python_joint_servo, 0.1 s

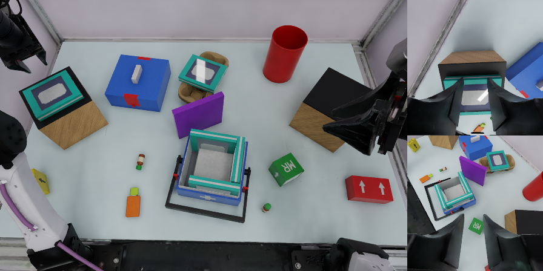R joints -12 58 76 -65 -58 -42, 223 -215 335, 52 76 -38, 82 -57 0, 34. L joints 16 128 136 -73 -9 -18, 462 463 203, 37 27 -89, 60 -80 1, 40. Camera 0 -2 707, 45 2 -89, 2 -100 -1
right.servo_j([-0.208, 1.011, 1.331, -1.126, -1.021, -0.726])
right.gripper.move(0.034)
left.servo_j([0.280, 2.231, 2.379, -1.277, -0.160, -0.312])
left.gripper.move(0.040)

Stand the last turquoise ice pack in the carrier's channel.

right.servo_j([-0.208, 1.007, 1.335, -1.133, -1.020, -0.728])
left.servo_j([0.289, 2.229, 2.381, -1.270, -0.188, -0.336])
